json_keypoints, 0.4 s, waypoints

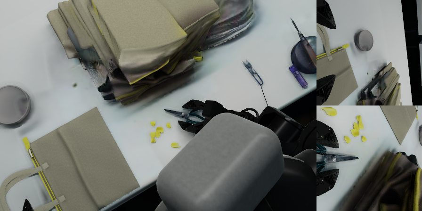R 254 -91 13, 53 49 -69, 68 -73 0, 45. L 270 439 213, 75 -33 -58, -39 -92 2, 92. Camera 160 56 1106, 14 -8 -99, -50 -87 0
{"right": {"points": [190.6, -150.4, 96.7, 231.5, -67.5, 13.5, 275.8, -114.9, 13.4]}, "left": {"points": [180.1, 478.3, 282.1, 247.7, 386.9, 214.0, 291.5, 490.4, 211.4]}}

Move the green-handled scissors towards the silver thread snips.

{"right": {"points": [192.4, -148.3, 89.9, 233.7, -66.1, 6.6, 277.0, -112.5, 6.5]}}
